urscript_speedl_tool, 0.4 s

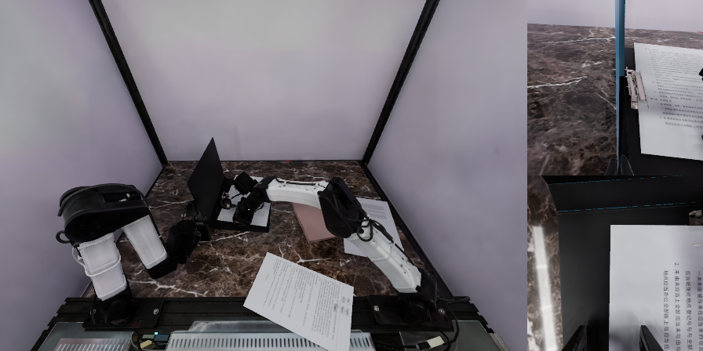R -115 658 485, -51 86 7, 16 1 99, 39. L -235 617 462, 10 31 94, 99 -9 -8, 1. Camera 675, 0 65 76, 100 1 0

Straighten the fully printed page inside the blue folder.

speedl(in_tool([-0.011, 0.002, 0.022, 0.00, 0.01, 0.01]), a=5) # right
rq_move(154) # right
speedl(in_tool([0.000, 0.000, 0.000, 0.00, 0.00, 0.00]), a=5) # left
rq_move(255) # left
